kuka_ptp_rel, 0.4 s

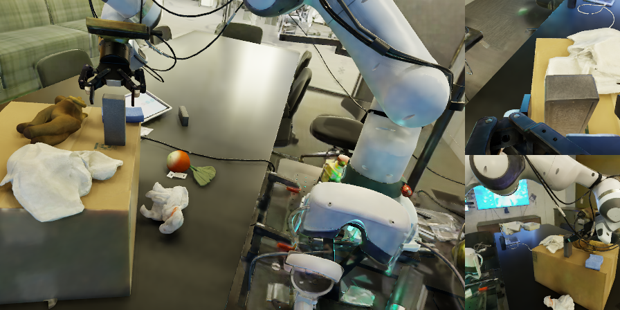R joints -8 52 -6 -66 46 74 42, 618 66 368, -42 76 -50, 88 48 -1, 85. Camera 193 678 690, 16 -85 -51, -95 -28 16

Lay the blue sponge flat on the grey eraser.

PTP_REL {A1 -0.55, A2 -1.74, A3 -0.10, A4 5.97, A5 -8.35, A6 -5.12, A7 -10.87}
GRIP(84.3)
